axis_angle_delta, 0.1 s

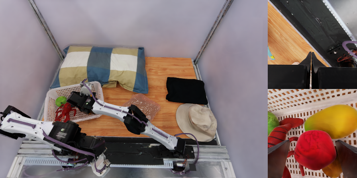R 282 286 75, 70 36 -62, 18 -93 -34, 88. L -25 106 201, -10 -38 -92, -72 66 -20, 0. Camera -149 -38 919, 54 -1 -84, 2 -100 2

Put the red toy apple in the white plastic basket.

right position: -0.1 -0.3 -0.3; rotation: -0.89 0.45 0.08 0.3; gripper: 8.8
left position: 0.0 0.0 0.0
